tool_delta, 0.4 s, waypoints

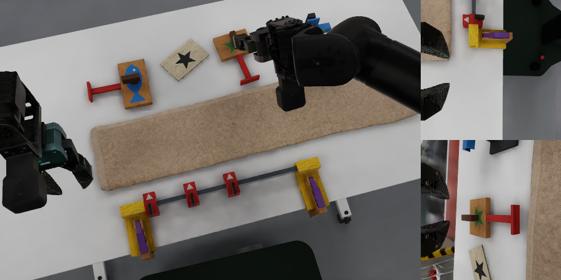R 92 745 530, -23 73 65, -94 0 -33, 35. L -265 714 163, 6 97 -23, -97 0 -26, 41. Camera 856, 0 94 34, 100 0 0

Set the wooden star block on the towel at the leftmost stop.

R520519533499496499499 L500500500500500500501
